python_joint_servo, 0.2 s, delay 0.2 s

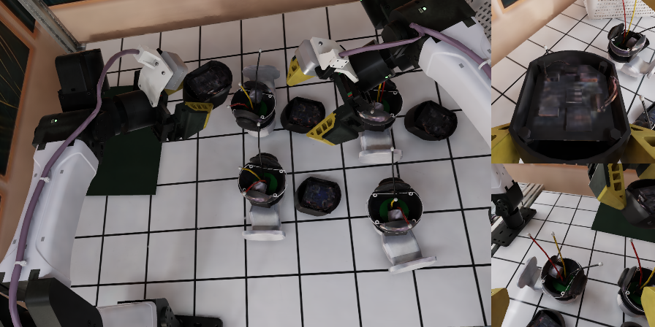R joints 29 124 125 -73 -64 -70, 332 47 255, -31 85 -42, 94 34 -1, 91. L joints 8 82 68 -36 47 39, 369 227 235, 53 -67 -52, -78 -62 1, 60. Camera -10 -20 877, 36 22 -91, 8 -98 -20
right.servo_j([0.513, 2.167, 2.185, -1.274, -1.109, -1.221])
right.gripper.move(0.091)
left.servo_j([0.133, 1.426, 1.193, -0.626, 0.825, 0.689])
left.gripper.move(0.060)

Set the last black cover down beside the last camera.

right.gripper.move(0.092)
left.servo_j([0.037, 1.339, 1.193, -0.790, 0.912, 0.807])
left.gripper.move(0.041)
